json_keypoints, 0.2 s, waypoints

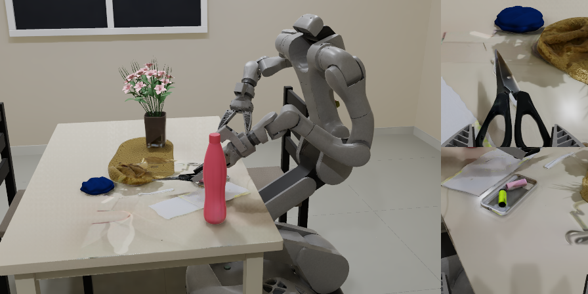R 194 -274 114, 51 58 -64, 75 -66 -1, 119. L 453 24 68, 76 -30 -58, -38 -93 -1, 67. Camera 964 1689 811, -32 -88 -34, -94 34 0
{"right": {"points": [133.0, -342.9, 190.7, 141.7, -227.6, 114.2, 245.7, -319.7, 113.3]}, "left": {"points": [361.5, 59.5, 137.8, 436.0, -16.9, 67.7, 469.0, 64.1, 69.0]}}

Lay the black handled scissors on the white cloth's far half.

{"right": {"points": [133.1, -342.9, 190.7, 141.3, -227.2, 114.2, 246.1, -320.1, 113.3]}, "left": {"points": [369.2, 108.7, 129.5, 452.0, 42.5, 59.4, 474.5, 122.7, 59.8]}}
